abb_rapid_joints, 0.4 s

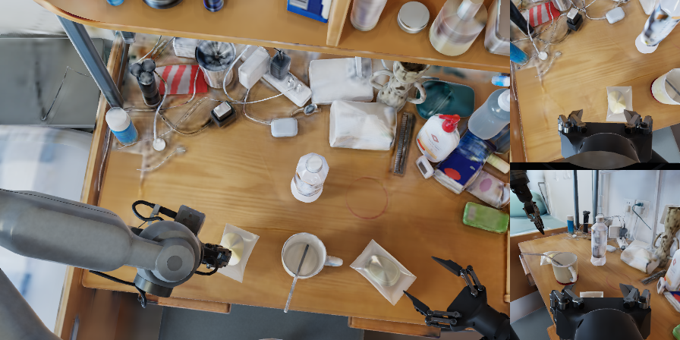R joints 66 -57 -115 110 23 3 -66, 268 -275 147, 51 72 -47, 82 -57 0, 85. L joints -35 -42 103 -134 -133 6 -60, 280 133 133, 25 -7 -97, -27 -96 0, 82. Camera 116 14 1330, 26 3 -97, 13 -99 0
T_ROB_R: MoveAbsJ [66.1,-57.2,-114.7,110.2,22.5,3.4,-65.5], vmax, fine, tool0;
T_ROB_R: g_MoveTo 84.8;
T_ROB_L: MoveAbsJ [-35.1,-41.9,103.1,-134.3,-133.3,5.9,-60.1], vmax, fine, tool0;
T_ROB_L: g_MoveTo 81.7;

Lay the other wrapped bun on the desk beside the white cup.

T_ROB_R: g_MoveTo 85.2;
T_ROB_L: MoveAbsJ [-38.3,-38.8,103.2,-136.2,-134.5,8.9,-60.0], vmax, fine, tool0;
T_ROB_L: g_MoveTo 81.9;
